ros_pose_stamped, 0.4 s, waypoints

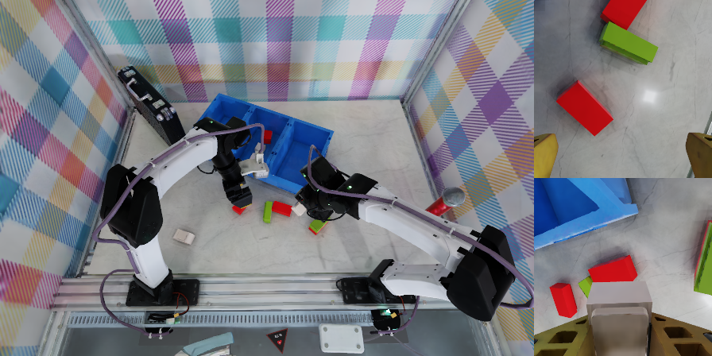R 223 -104 125, 33 29 -90, -61 -66 -43, 31. L 261 78 122, -20 -27 -94, -92 -27 27, 84. Camera -109 -2 852, 50 1 -87, -1 -100 -1
right_pose: {position: {x: 0.2235, y: -0.1042, z: 0.1246}, orientation: {x: -0.906, y: 0.361, z: -0.102, w: 0.199}}
right_gripper: {position: 0.0309}
left_pose: {position: {x: 0.2613, y: 0.0776, z: 0.1224}, orientation: {x: 0.796, y: -0.581, z: 0.000, w: 0.173}}
left_gripper: {position: 0.0837}

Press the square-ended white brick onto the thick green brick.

right_pose: {position: {x: 0.2060, y: -0.1394, z: 0.1046}, orientation: {x: -0.922, y: 0.386, z: -0.015, w: 0.028}}
right_gripper: {position: 0.0000}
left_pose: {position: {x: 0.2490, y: 0.0811, z: 0.1138}, orientation: {x: 0.731, y: -0.679, z: -0.054, w: 0.044}}
left_gripper: {position: 0.0900}
